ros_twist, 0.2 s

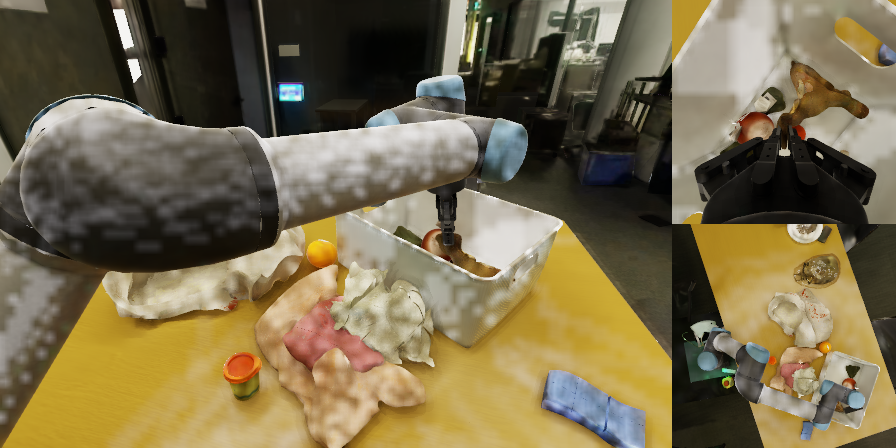R 751 -327 115, 6 -16 -98, -99 -11 -4, 9. Camera 116 -335 470, 81 33 -48, 36 -93 -3

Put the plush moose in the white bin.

twist: {linear: {x: 0.000, y: 0.000, z: 0.000}, angular: {x: 0.00, y: 0.00, z: 0.00}}
gripper: {position: 0.000}
